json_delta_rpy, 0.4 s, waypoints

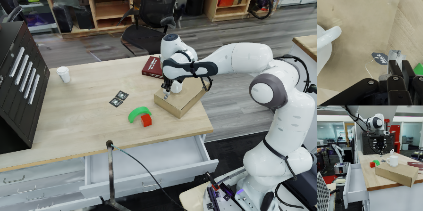R 600 197 201, 5 -3 -100, -62 78 -5, 7. Camera -189 577 1057, 61 -25 -75, -38 -93 0

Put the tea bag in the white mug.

{"arm": {"position": {"x": 82.1, "y": -96.1, "z": 50.6}, "rotation": {"roll": 1.9, "pitch": 2.7, "yaw": -26.9}, "grip": 0.00}}
